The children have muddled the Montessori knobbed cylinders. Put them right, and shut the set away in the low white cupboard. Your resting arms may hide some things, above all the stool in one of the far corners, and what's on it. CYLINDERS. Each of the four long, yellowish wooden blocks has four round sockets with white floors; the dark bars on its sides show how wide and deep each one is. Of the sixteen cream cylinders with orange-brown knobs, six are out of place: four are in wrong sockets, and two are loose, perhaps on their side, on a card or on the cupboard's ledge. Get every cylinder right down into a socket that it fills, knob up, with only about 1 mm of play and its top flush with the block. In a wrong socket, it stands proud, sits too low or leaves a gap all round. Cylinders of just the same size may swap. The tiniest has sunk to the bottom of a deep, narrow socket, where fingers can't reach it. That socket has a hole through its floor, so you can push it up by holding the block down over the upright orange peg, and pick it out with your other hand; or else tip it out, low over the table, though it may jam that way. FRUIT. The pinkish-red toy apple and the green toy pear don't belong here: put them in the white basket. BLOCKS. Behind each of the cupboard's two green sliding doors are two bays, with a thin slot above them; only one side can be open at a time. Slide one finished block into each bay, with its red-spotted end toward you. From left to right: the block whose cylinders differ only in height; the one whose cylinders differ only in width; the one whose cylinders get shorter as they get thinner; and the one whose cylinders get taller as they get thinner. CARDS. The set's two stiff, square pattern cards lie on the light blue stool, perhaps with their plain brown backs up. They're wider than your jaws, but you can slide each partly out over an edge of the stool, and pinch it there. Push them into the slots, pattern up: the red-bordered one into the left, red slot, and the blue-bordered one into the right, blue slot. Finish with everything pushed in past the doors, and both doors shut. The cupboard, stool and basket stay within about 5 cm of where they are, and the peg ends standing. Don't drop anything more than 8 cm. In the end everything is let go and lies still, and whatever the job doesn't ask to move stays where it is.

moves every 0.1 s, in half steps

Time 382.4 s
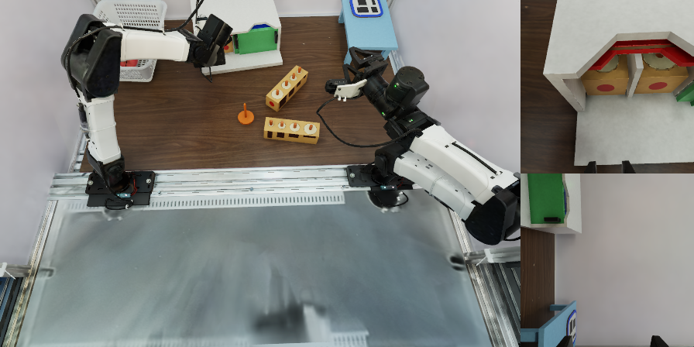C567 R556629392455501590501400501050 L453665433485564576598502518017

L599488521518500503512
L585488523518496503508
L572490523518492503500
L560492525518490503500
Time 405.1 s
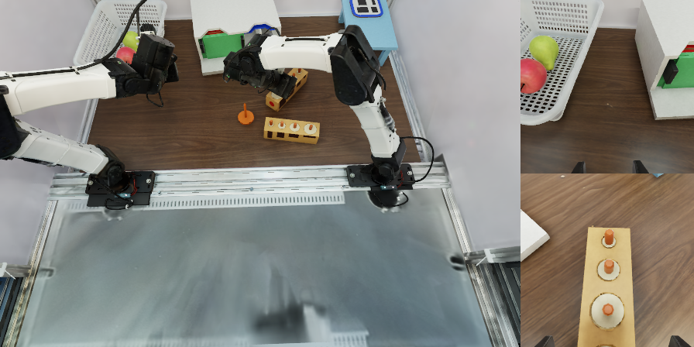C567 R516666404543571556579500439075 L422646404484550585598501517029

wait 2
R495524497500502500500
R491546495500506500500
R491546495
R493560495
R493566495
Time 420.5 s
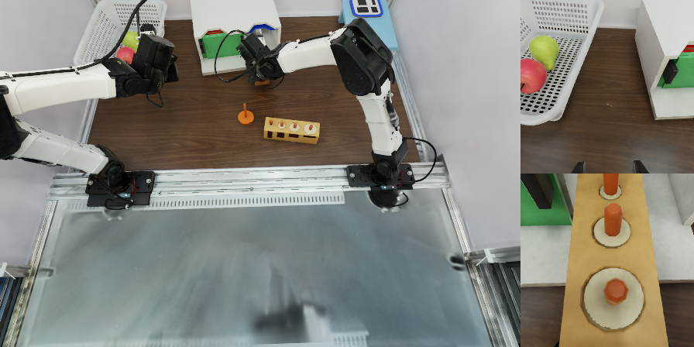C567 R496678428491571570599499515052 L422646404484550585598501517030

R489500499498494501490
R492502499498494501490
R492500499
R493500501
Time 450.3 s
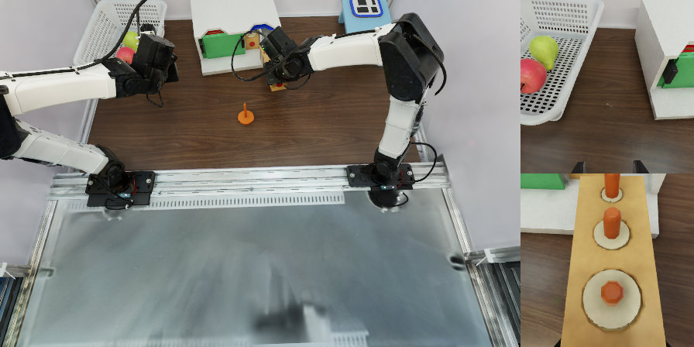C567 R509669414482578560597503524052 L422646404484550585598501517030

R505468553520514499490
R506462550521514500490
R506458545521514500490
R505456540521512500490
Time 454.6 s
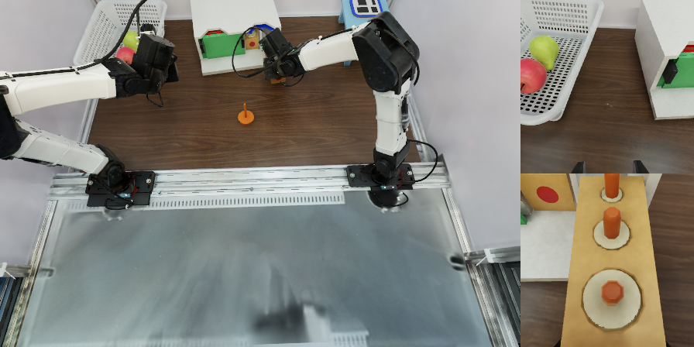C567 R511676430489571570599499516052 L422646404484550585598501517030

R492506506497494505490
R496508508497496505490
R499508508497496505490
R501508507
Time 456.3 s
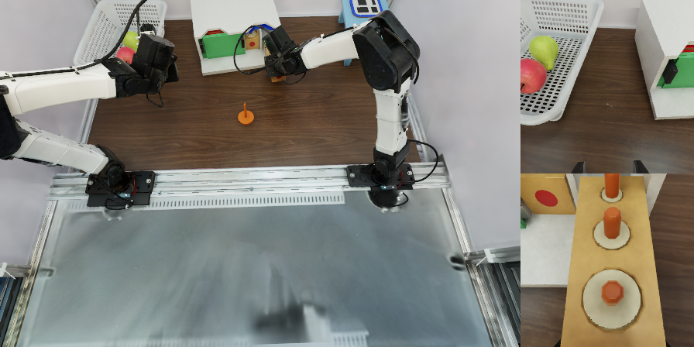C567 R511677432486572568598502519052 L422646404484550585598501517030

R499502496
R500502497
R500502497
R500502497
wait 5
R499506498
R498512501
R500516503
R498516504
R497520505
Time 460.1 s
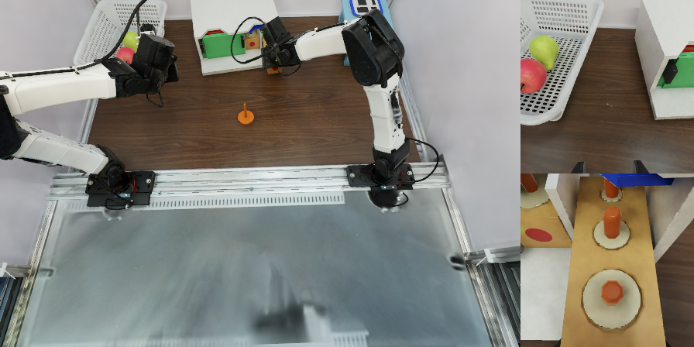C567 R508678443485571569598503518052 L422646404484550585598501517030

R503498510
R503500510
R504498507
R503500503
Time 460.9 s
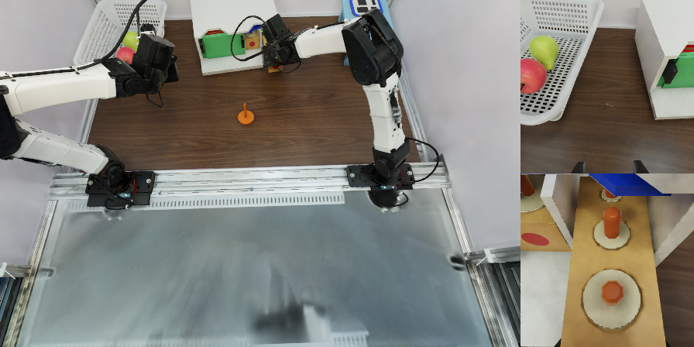C567 R508678444486571568598502519052 L422646404484550585598501517030

R499500498500500500516
R500500497500500500516
R499500498500500500516
R502504496
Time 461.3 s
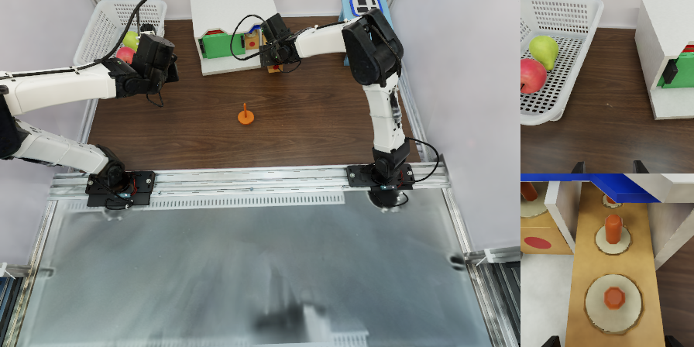C567 R508677445485571569598502519067 L422646404484550585598501517030

R502506496
R502506496
R502506496
R506484479
R509462461
R514468433504502499500
R522472414507502499500
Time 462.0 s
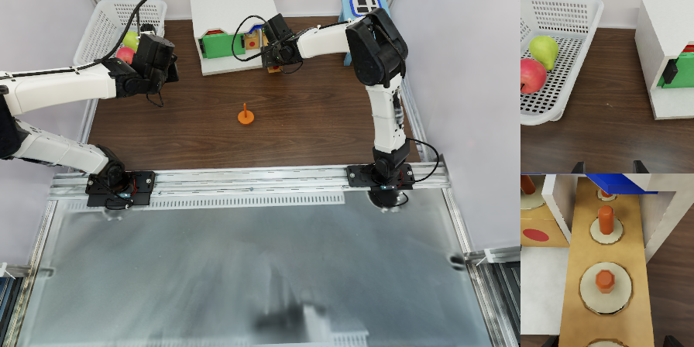C567 R510676440486572568598501519067 L422646404484550585598501517030

R516482416511502501500
R507492431513504503500
R509496451514506504500
R511498460514506504500
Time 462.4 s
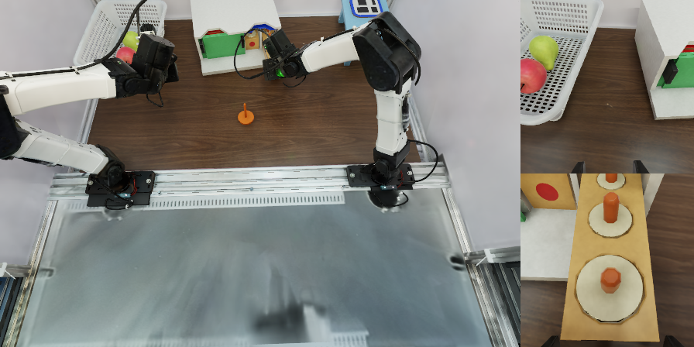C567 R512678429487570570598499520067 L422646404484550585598501517030

R509492467512506505500
R503488485512506505500
R500488497511506507500
R500492506508504506500
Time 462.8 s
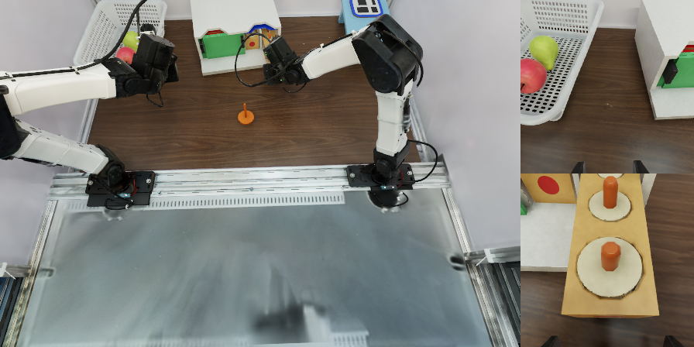C567 R512678428486567573598499519067 L422646404484550585598501517030

R501502504505504503500
R505512503
R505520503
R506522500
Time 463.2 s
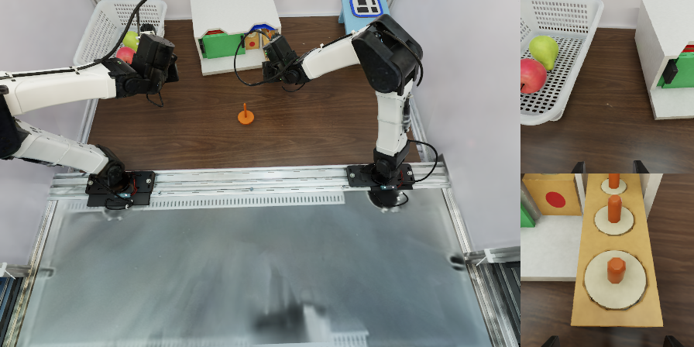C567 R510677429485565575598501519067 L422646404484550585598501517030

R506524498
R507520496
R507516496
R507516496
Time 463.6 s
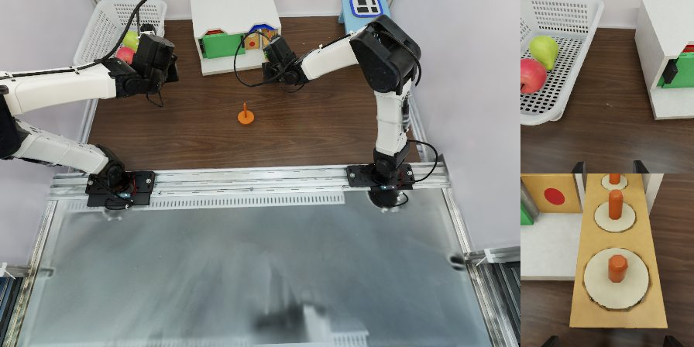C567 R510678429485565575598501519067 L422646404484550585598501517030

R507516496
R507514496
R506510495
R506506495
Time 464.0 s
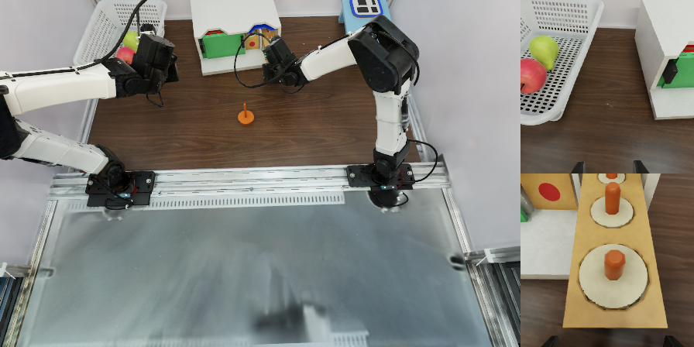C567 R511680429486565575598500518067 L422646404484550585598501517030

R505504496
hold
hold
hold
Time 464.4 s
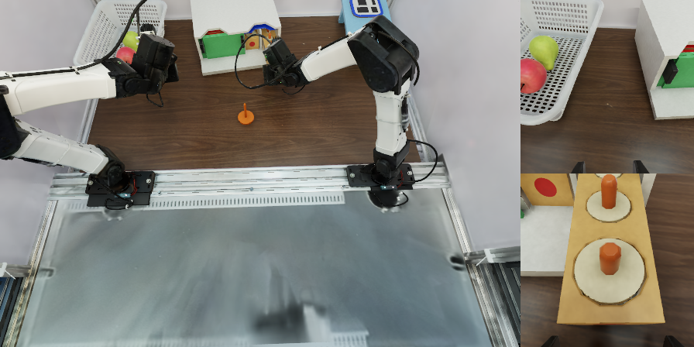C567 R512680429487565574598500518067 L422646404484550585598501517030

R499498498500500500460
R499498498500500500460
R500498500500500500460
R500498500500500500480
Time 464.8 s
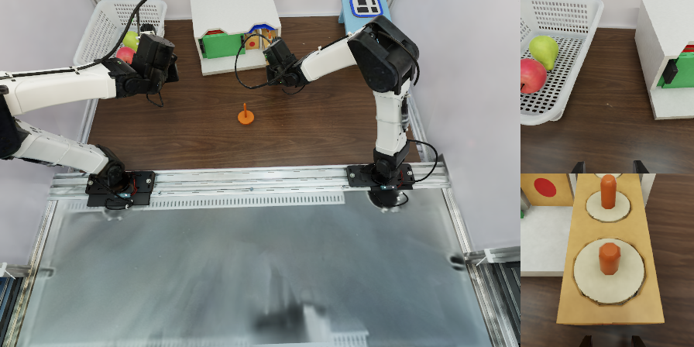C567 R512680429487565575598500518019 L422646404484550585598501517030

R500500500500500500485
hold
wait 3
R497498515
R496498529
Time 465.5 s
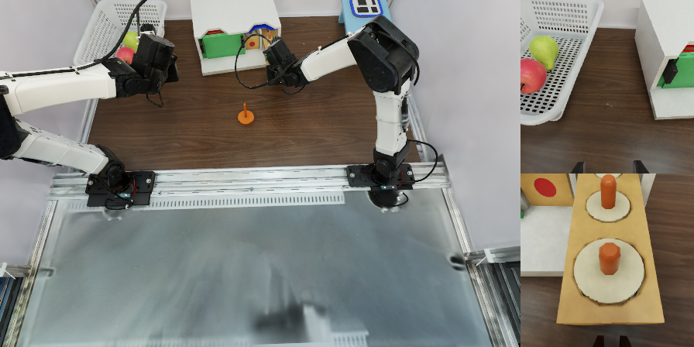C567 R512680429487565575598500518009 L422646404484550585598501517030

R488496554
R485494578
R479490593
R477488597
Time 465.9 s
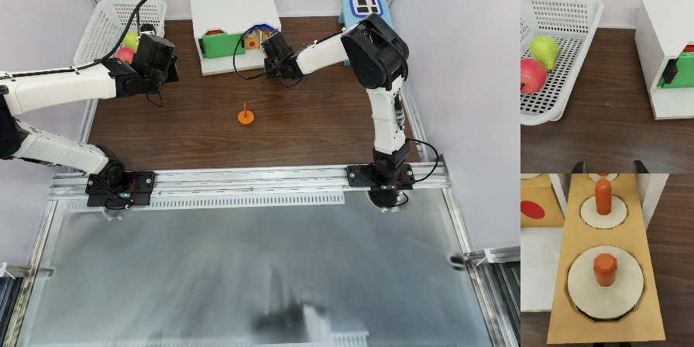C567 R510681439489565575599500515009 L422646404484550585598501517030

R477488597498494501500
R477488595498492501500
R476488593500492500500
R478490592499492498500
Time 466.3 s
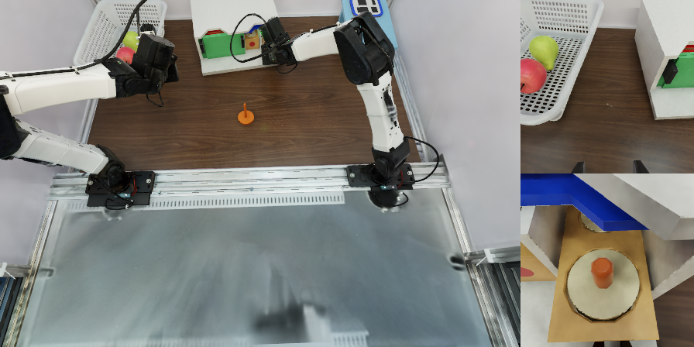C567 R508680453489565575599501514009 L422646404484550585598501517030

R480492588499492498500
R481490584497492500500
R488492557497492500500
R493494532497492500500
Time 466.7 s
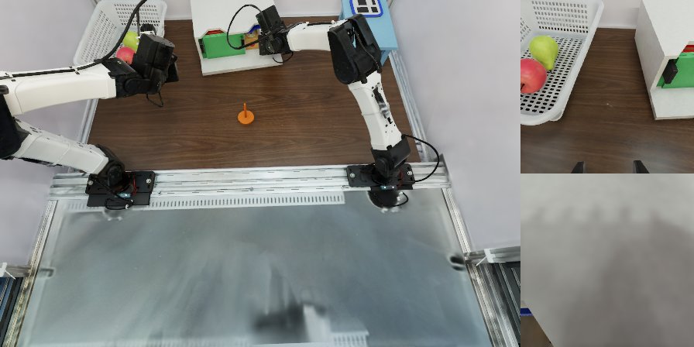C567 R505680462489566574599500515009 L422646404484550585598501517030

R495492519501492502500
R495490519503494503500
R499478493503494503500
R505466465503494503500
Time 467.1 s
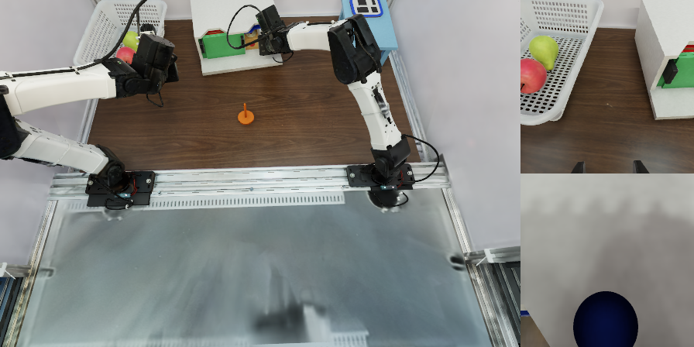C567 R506681462489567573599499516009 L422646404484550585598501517030

R505466462503496503500
R509434435504496505500
R504410421505496506500
R505398412508498506500
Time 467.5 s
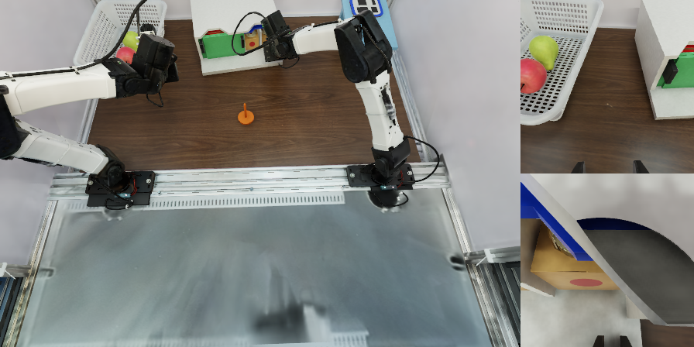C567 R510680453490570571599497517009 L422646404484550585598501517030

R493386420511498509500
R490408451511500509500
R497444471507502505500
R504476486
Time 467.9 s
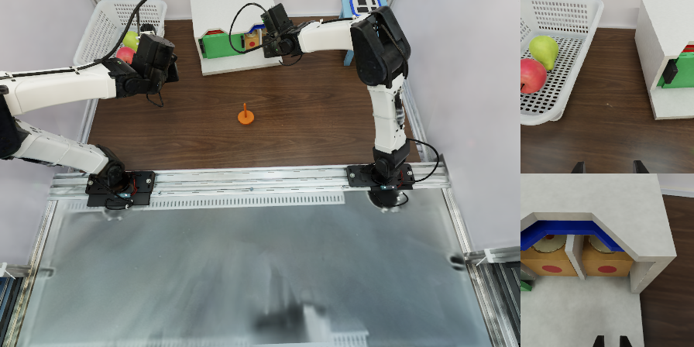C567 R508668446486565574598500518009 L422646404484550585598501517030

R505490488
R505490488
R504490489
R503488487
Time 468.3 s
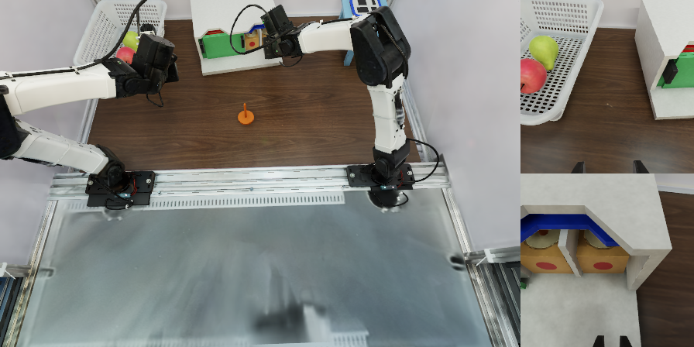C567 R509669446487566574598499517009 L422646404484550585598501517030

R499484493
R496480495
R496484498
R498494501
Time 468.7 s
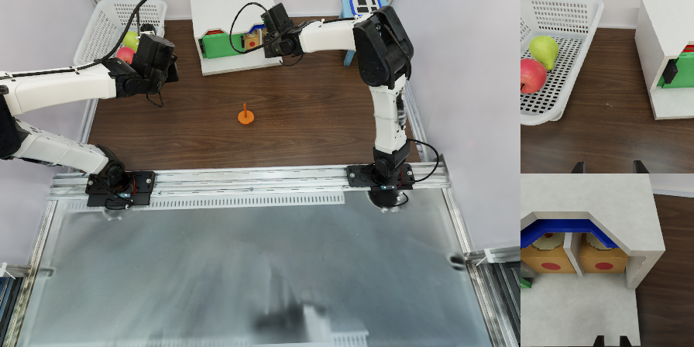C567 R509666445487565575599500517009 L422646404484550585598501517030

hold
R500504500
hold
R500504500
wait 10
R525500511498502501500
R551496523498504501500
R575490534498508501500
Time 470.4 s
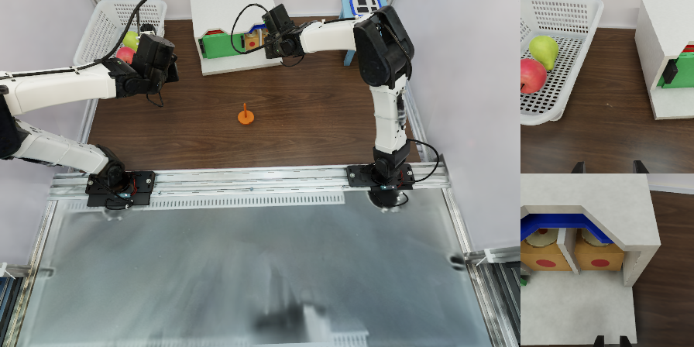C567 R512668445489567574599499516009 L422646404484550585598501517030

R590478545501508504500
R588462549505508506500
R580458545507504505500
R573458543507502505500
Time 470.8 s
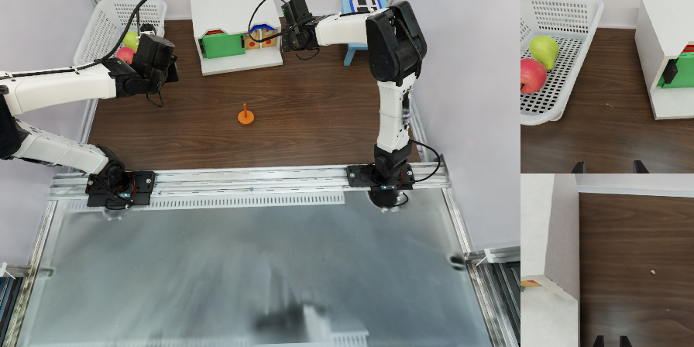C567 R527666452494567574600500508009 L422646404484550585598501517030

R572464542507502505500
R576466544507502505500
R578466544507502505500
R577464545507502505500
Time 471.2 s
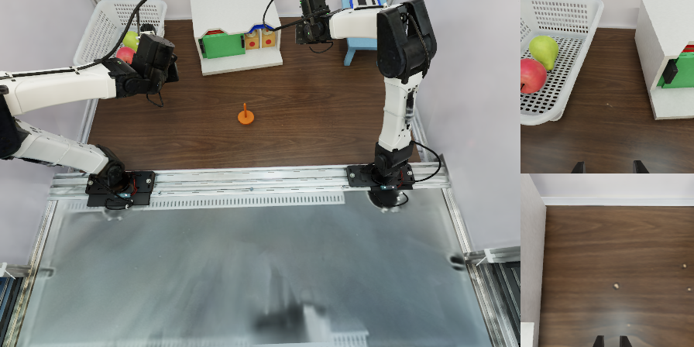C567 R540665458498567574600500503009 L422646404484550585598501517030

R577462545507502505500
R577460545508502504500
R575456546508502504500
R575452549511502504500
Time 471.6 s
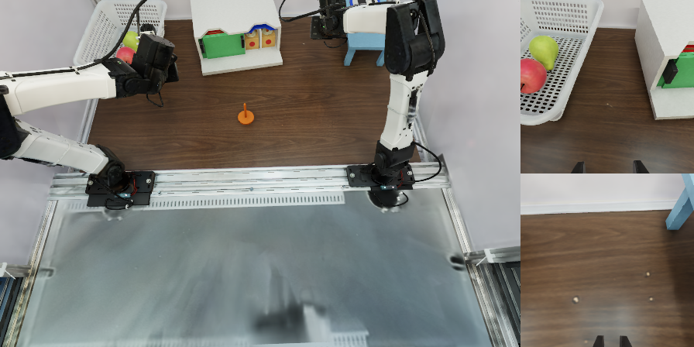C567 R554664462502568574600500497008 L422646404484550585598501517030

R573446553511502504500
R573442556512500505500
R573444559512500505500
R575456555510500502500
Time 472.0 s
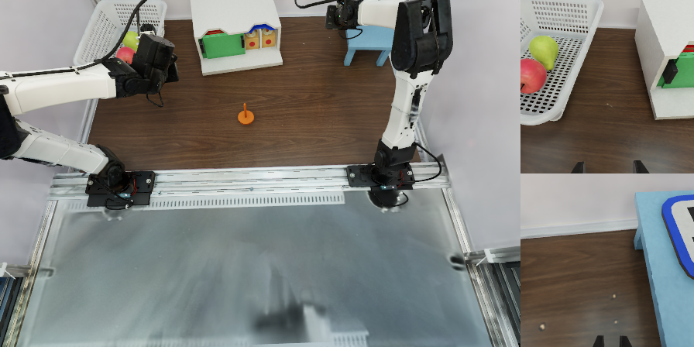C567 R566659469505565576600502493008 L422646404484550585598501517030

R575466552507500502500
R575476552506500500492
R578486552503500500492
R578496549
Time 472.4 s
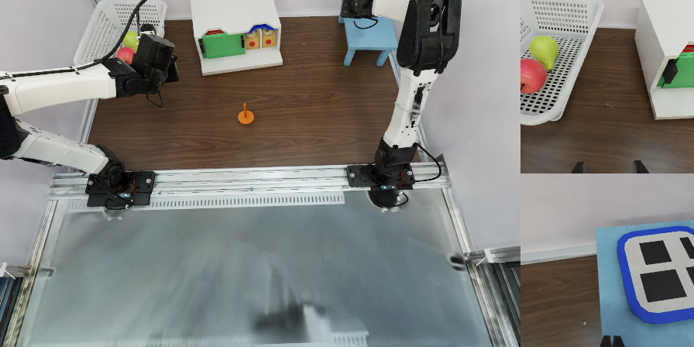C567 R577653475507561579599503489000 L422646404484550585598501517030

R580498548499498498500
R580494548502498499500
R578492549
R579492551502498499500
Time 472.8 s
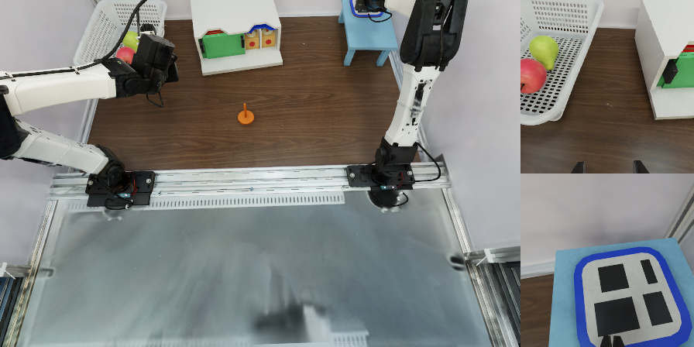C567 R592651481511560579599502485000 L422646404484550585598501517030

R579494551502498499500
R580496548
R554502533
R547512528499494498500
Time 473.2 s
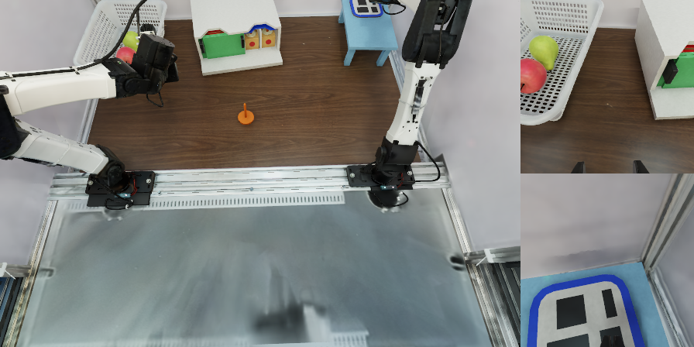C567 R604649487513559579598502482000 L422646404484550585598501517030

R542520525499494498500
R540522529502494499500
R542522528
R534524521
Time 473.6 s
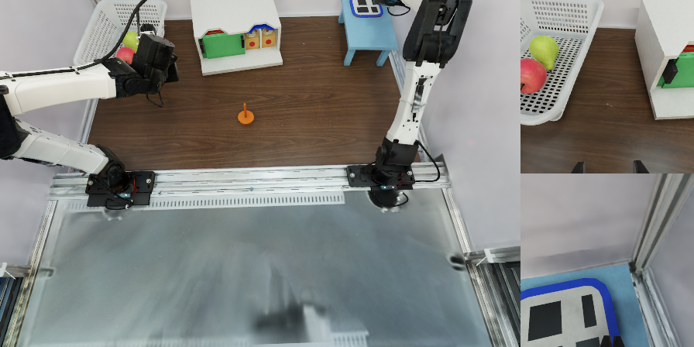C567 R610653489514560578598501482000 L422646404484550585598501517030

R524518519504494499500
R513516518504494499500
R508516519507494499500
R511522517506494500500
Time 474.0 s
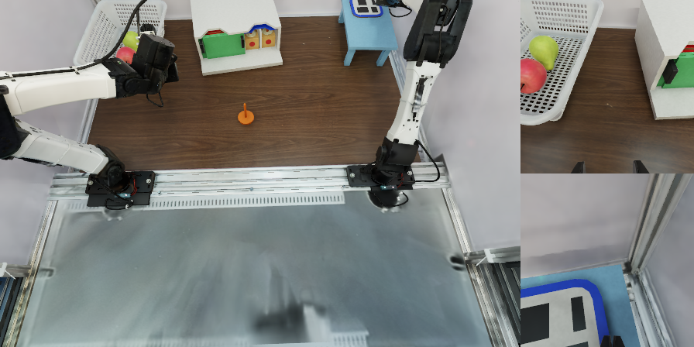C567 R612654489514560578598501482000 L422646404484550585598501517030

R513528515504494499500
R515538511503494500500
R513540510
R511536509
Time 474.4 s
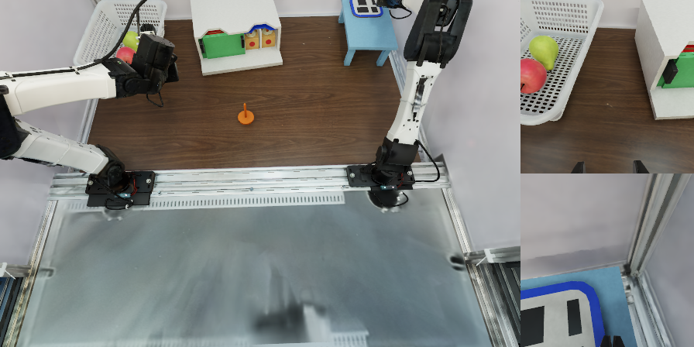C567 R613655490514559580598501482000 L422646404484550585598501517030

R507528512
R506522510
R506522510
R506522510
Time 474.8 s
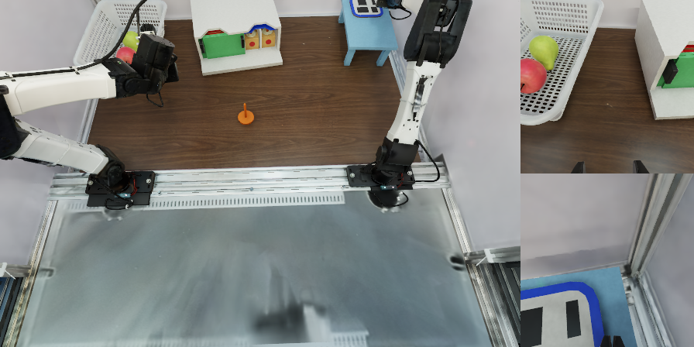C567 R613656490513558580599501483000 L422646404484550585598501517030

R506522508
R504514505
hold
R497492503
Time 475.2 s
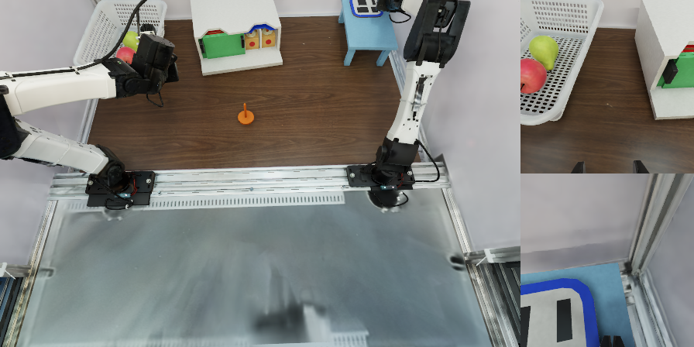C567 R614659491512559580599501484000 L422646404484550585598501517030

R498492501
R497494500
R499496498
R499496498
R499496498
R499496498
R499496498
R499496498
R499496498
R499496498
R499496498
R497496500
R497496500
R500496500
R500494500
R500494500
R501498504
R505502509
R506504513
R505508519
R508510522
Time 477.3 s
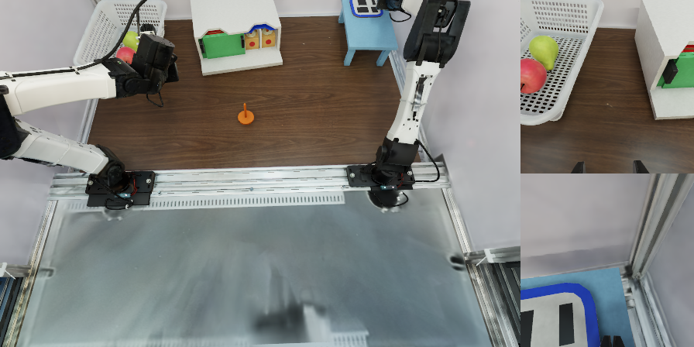C567 R614657492512558581599501485000 L422646404484550585598501517030

R509520524
R510530518
R509536514
R508538509
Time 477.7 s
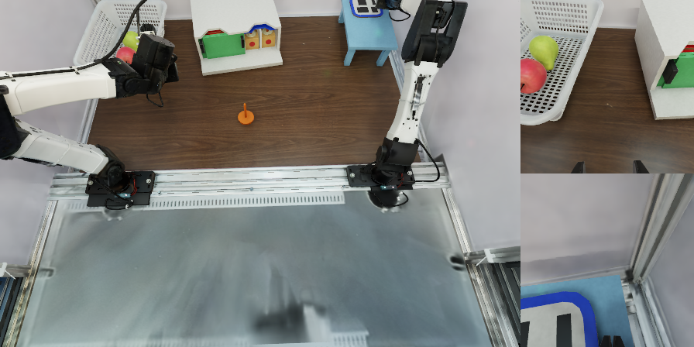C567 R614659494512558581599501485000 L422646404484550585598501517030

R509534508
R509532508
R508532506
R508534506
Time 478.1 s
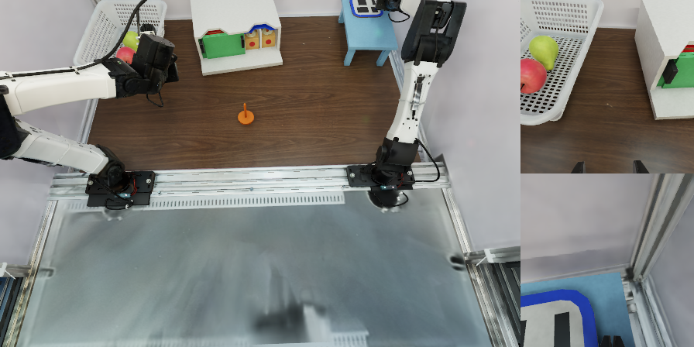C567 R614660494512558581599501485000 L422646404484550585598501517030

R509536508
R508540506
R508544506
R507546505
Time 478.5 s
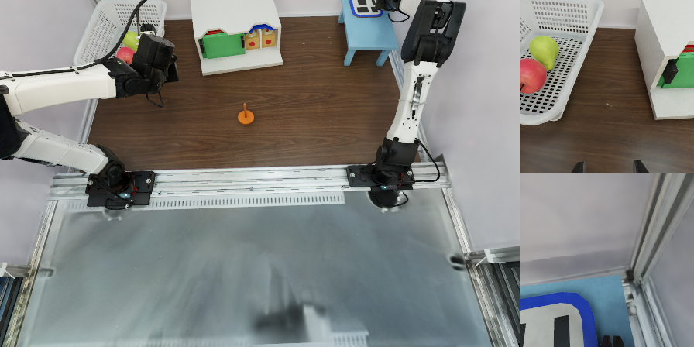C567 R614660495512557581599501485000 L422646404484550585598501517030

R508546504
R507542502
R507542502
R507540502
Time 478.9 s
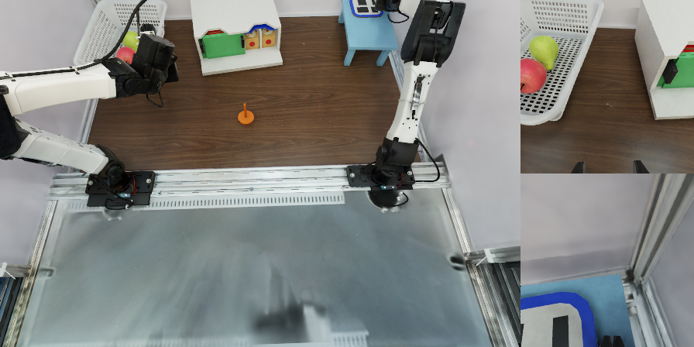C567 R614660495512557581599501485000 L422646404484550585598501517030

R507540502
R506538500
R507526499
R500500500500500500500
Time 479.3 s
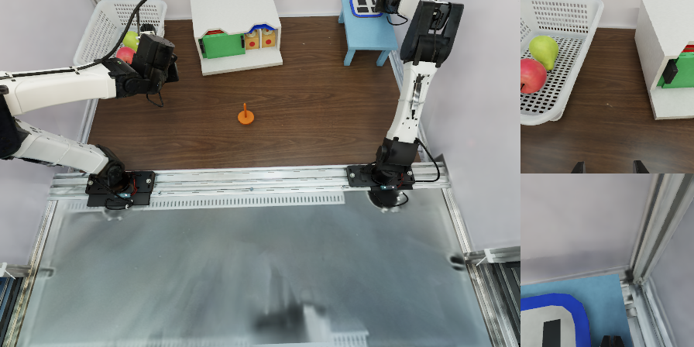C567 R615663496512556582599501484000 L422646404484550585598501517030

R500500500
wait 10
R490504501
R477508501
R462508501
R448508500
R435508500
R423508499
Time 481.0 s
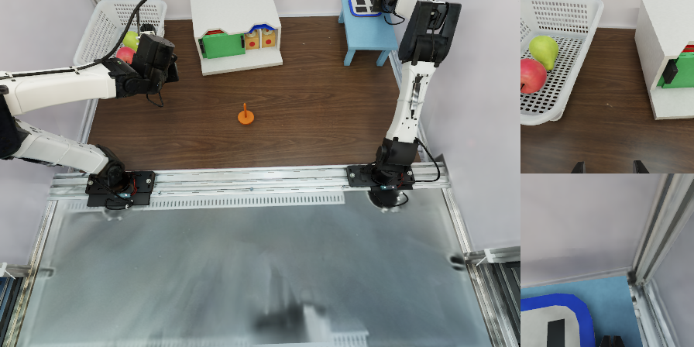C567 R612662496514555582599500484000 L422646404484550585598501517030

R435510497
R440512493
R445516491
R447516490495500504500
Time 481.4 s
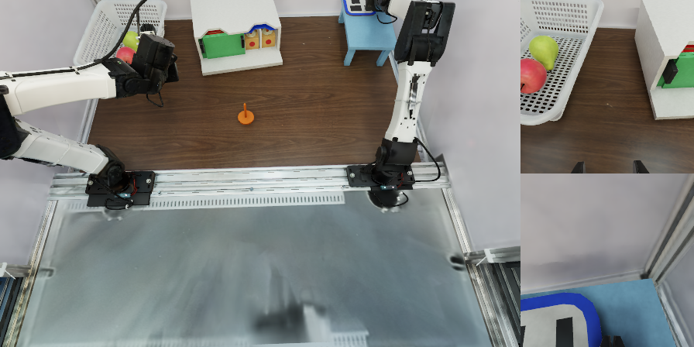C567 R607662497514554583599499483000 L422646404484550585598501517030

R450516487495500504500
R450518487495498504500
R452518486494498505500
R450518484491498505500
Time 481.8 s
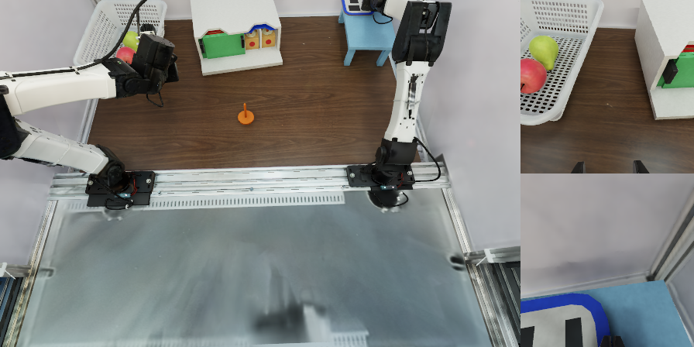C567 R604661498515553584599499483000 L422646404484550585598501517030

R449518483491498505500
R449520483491498505500
R455518483491498505500
R462520482491498505500
